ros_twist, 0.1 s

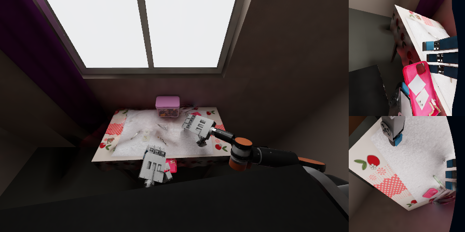R 504 -224 48, 10 -50 -86, -98 -18 -1, 141, tips -103 -34 149, -165 -202 126, -134 -218 126, -104 -236 124. L 362 64 16, 14 37 -92, 95 21 23, 63, tips -101 51 143, -115 141 143, -85 152 141, -46 146 129. Base. Head -8 49. Camera 128 -9 707, 65 -9 -75, -14 -99 0

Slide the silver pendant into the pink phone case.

right_twist: {linear: {x: -0.004, y: 0.005, z: -0.015}, angular: {x: -0.01, y: -0.02, z: 0.00}}
right_gripper: {position: 0.142}
right_thumb: {thumb_x: 0.000, thumb_y: 0.000, thumb_z: 0.000}
right_index: {index_x: 0.000, index_y: 0.000, index_z: 0.000}
right_middle: {middle_x: 0.000, middle_y: 0.000, middle_z: 0.000}
right_ring: {ring_x: 0.000, ring_y: 0.000, ring_z: 0.000}
left_twist: {linear: {x: 0.000, y: 0.000, z: 0.000}, angular: {x: 0.00, y: 0.00, z: 0.00}}
left_gripper: {position: 0.060}
left_thumb: {thumb_x: 0.000, thumb_y: 0.000, thumb_z: 0.000}
left_index: {index_x: 0.000, index_y: 0.000, index_z: 0.000}
left_middle: {middle_x: 0.000, middle_y: 0.000, middle_z: 0.000}
left_ring: {ring_x: 0.000, ring_y: 0.000, ring_z: 0.000}
cmd_vel: {linear: {x: 0.000, y: 0.000}, angular: {z: 0.00}}
head: {pan: 0.00, tilt: 0.00}
